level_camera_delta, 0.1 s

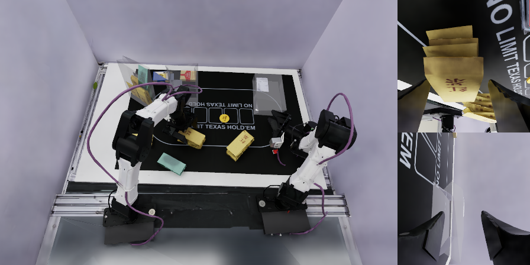R 363 862 560, -81 6 58, -4 -100 5, 57. L -23 880 472, 14 99 -4, 47 -3 88, 86. Camera 933, 2 88 48, 100 -2 0

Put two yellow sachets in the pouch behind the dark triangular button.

R500500500500500500499 L500506495499500500501
